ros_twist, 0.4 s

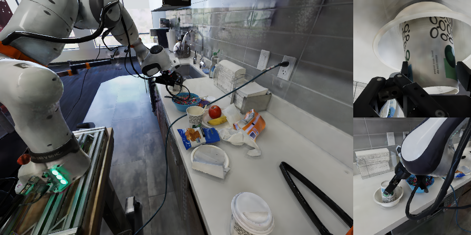R 541 583 86, 42 46 -79, -72 69 2, 68. Camera 315 -445 496, 17 81 -55, 97 -23 -3

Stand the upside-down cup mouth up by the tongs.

twist: {linear: {x: 0.000, y: -0.001, z: -0.018}, angular: {x: 0.00, y: 0.00, z: -0.01}}
gripper: {position: 0.069}
